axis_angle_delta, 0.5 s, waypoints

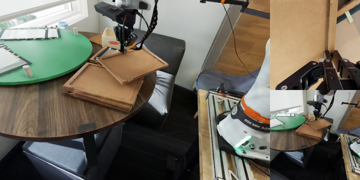R 532 -84 89, -1 2 -100, 87 -48 -2, 12. Camera 295 485 391, 21 -74 -65, -93 -36 12

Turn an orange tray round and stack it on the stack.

position: 1.7 -8.5 0.5; rotation: 0.03 0.03 -1.00 44.6; gripper: 0.0
